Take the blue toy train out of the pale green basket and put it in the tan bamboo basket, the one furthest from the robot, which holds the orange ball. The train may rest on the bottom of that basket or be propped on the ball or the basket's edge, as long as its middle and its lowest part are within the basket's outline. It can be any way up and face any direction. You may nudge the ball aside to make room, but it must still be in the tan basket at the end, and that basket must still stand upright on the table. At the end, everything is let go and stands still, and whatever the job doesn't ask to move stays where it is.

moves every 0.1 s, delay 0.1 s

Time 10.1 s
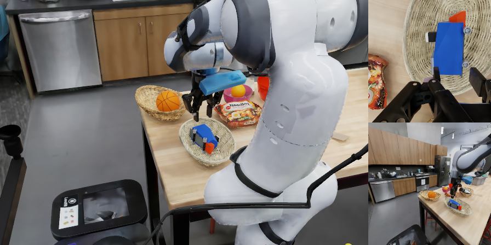C534 R515655481500600502414501449054e540539375

R507526493499495500527
R505527497499496500518
R504523500500497500510
R503521501
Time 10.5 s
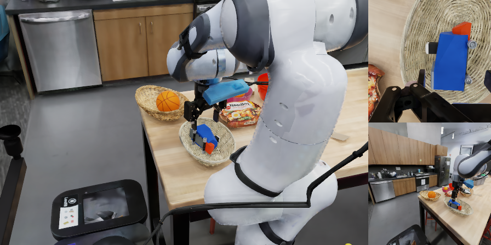C534 R516661479500600501416501446082e540539376

R503519501
R503517501
R503516501
R503514501
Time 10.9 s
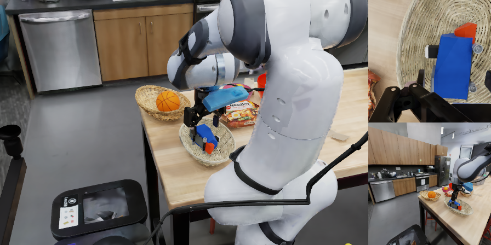C534 R516666479500600502416501446082e539539379

R504514501
R504513501
R504512501
R504509501499498500490
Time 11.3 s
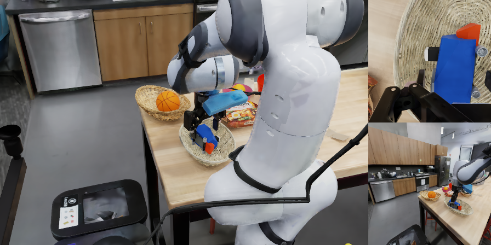C534 R516668479500600502416501446082e539540381

R504507501499498500490
R504505501499498500491
R503504502
R503503502
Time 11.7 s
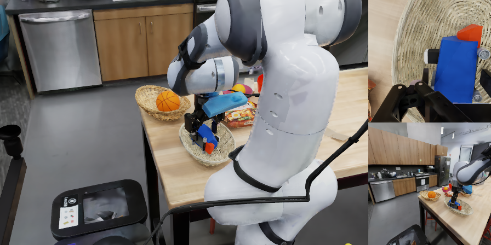C534 R516670479500600501416500446072e538540382

R503503502
R503502502
R502502502
hold
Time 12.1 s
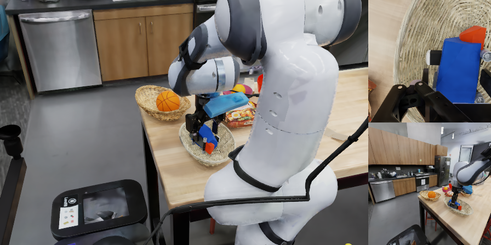C534 R517671479500600501416500445072e538540382

hold
R499499501500500500460
R499499501500500500460
R499499501500500500460
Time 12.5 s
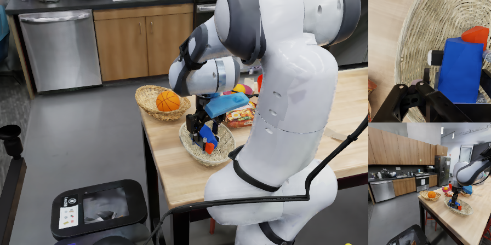C534 R517671479500600501417500445060e538540383

R499499500500500500460
R499500499500500500460
R499500499500500500460
R499500499500500500460
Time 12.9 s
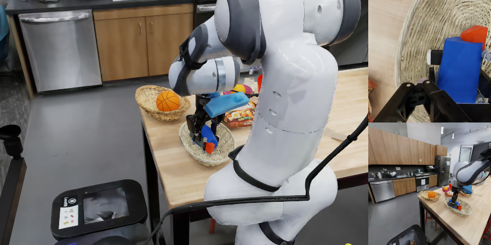C534 R517671479500600501417500445057e538540382

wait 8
R499484500
R498469501
R493450507
R489435512
R480435523501503500490
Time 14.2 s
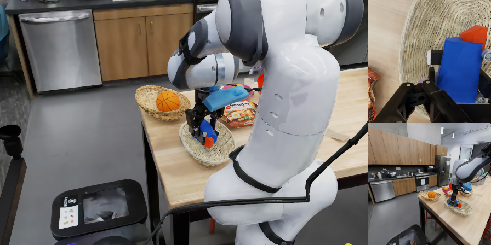C534 R516664481500600501417500444057e539540381

R472442532503505501490
R468459537503507501490
R468474538502507501490
R470485537500507500490
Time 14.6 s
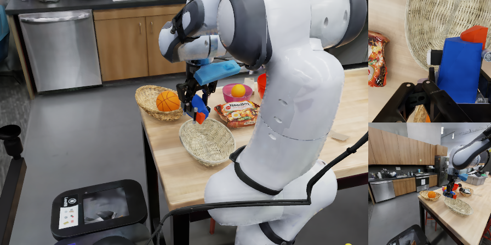C534 R507646492499600507415502447057e538540380

R470493539500507500490
R470495541500507500490
R471496542500507500490
R471497543500507499490
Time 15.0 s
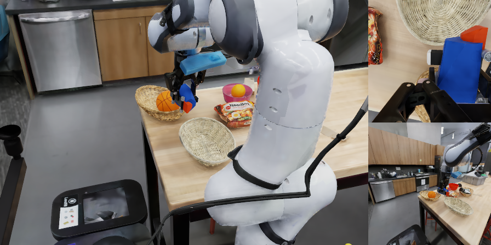C534 R498644502497600509413502451057e535541388

R472497544501507499490
R472498543501507499490
R471500543501507499490
R471501544501507499490
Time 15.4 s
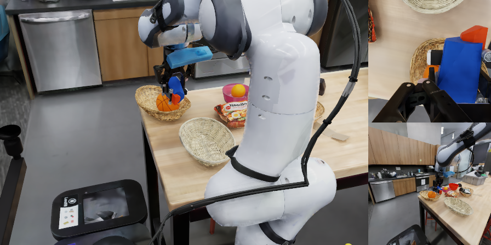C534 R489643513497599512410503456057e531545398

R471501544501507499490
R471503544501507499490
R472504544501507499490
R474505542501507499490
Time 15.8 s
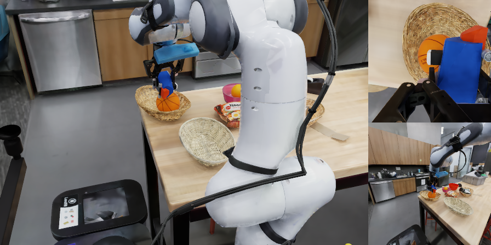C534 R480644525497599515408503461057e528550408

R481504533501506499490
R484504529500505499490
R487504524500504499490
R489503522500504498490
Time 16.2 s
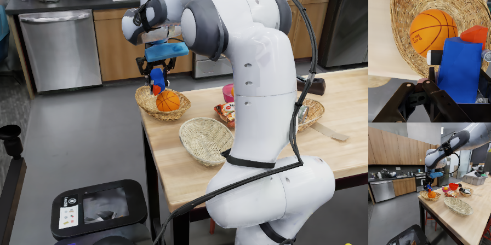C534 R474646532497599516407503464057e524554415

R490503519500503498490
R492503517500503498490
R494503515500503498490
R495502513499503498490
